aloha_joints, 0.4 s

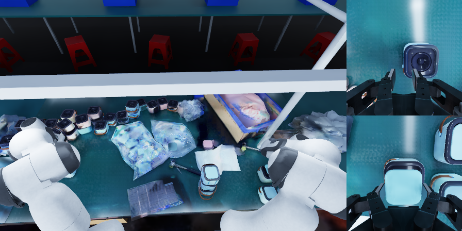R joints -30 7 -12 -142 3 149 0, 351 -620 113, 1 0 -100, -100 0 -1, 61. L joints 21 22 16 -115 -9 136 92, 482 660 139, 0 -1 -100, -100 8 0, 30. Camera -61 11 1114, 65 -4 -76, -5 -100 1
[0.372, 0.380, 0.283, -2.013, -0.154, 2.371, 1.614, 0.35, -0.523, 0.120, -0.210, -2.485, 0.059, 2.603, 0.004, 0.72]

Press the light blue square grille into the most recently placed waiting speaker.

[0.373, 0.382, 0.282, -2.016, -0.156, 2.377, 1.615, 0.35, -0.522, 0.124, -0.214, -2.483, 0.047, 2.604, 0.007, 0.48]
